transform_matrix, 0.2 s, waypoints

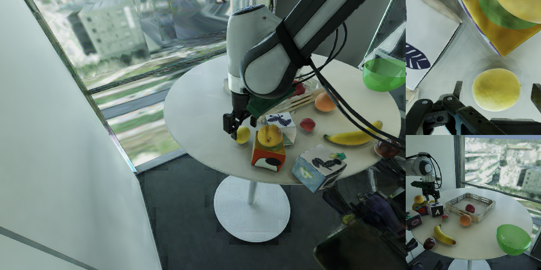R 540 248 45, -2 -1 -100, -20 98 0, 82. Camera 156 509 496, 68 -22 -70, -41 -91 -12
matrix: -0.979 -0.203 -0.019 0.540 -0.203 0.979 -0.007 0.248 0.020 -0.003 -1.000 0.045; gripper: 0.082

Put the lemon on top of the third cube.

matrix: -0.980 -0.199 -0.001 0.549 -0.199 0.980 -0.003 0.253 0.001 -0.003 -1.000 0.024
